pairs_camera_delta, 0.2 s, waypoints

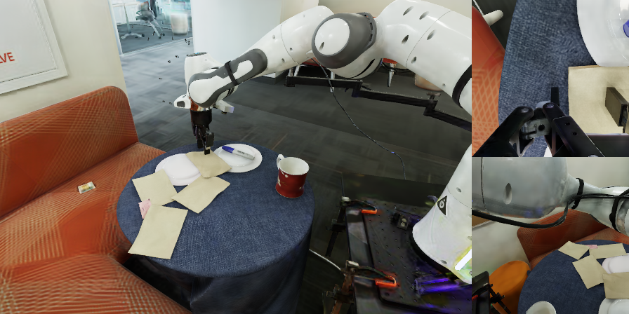R -122 -31 1046, 0 85 53, 52 45 -72, 52. Camera 579, 2 -83 -56

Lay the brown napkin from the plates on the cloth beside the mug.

position x=-5 y=+6 z=+10 rotation rx=+2.1 ry=-0.5 rz=+0.6 grip=-40
